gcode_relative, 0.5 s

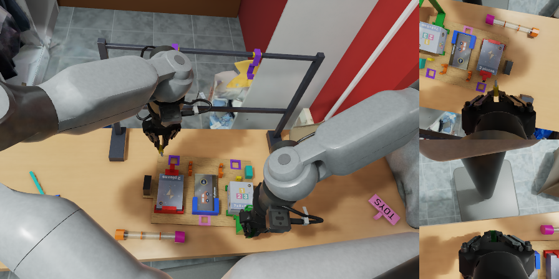R 210 -14 93, -9 1 -100, 16 99 0, 12. L 461 192 148, 2 2 -100, -11 99 2, 12. Camera 15 232 873, 53 -20 -83, -16 -98 14

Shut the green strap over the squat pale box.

T1 G91 G1 X-0.1 Y-0.8 Z-0.3 A-0.2 B0.0 C0.0 S4.9
T2 G91 G1 X0.0 Y0.0 Z0.0 A0.0 B0.0 C0.0 S0.3
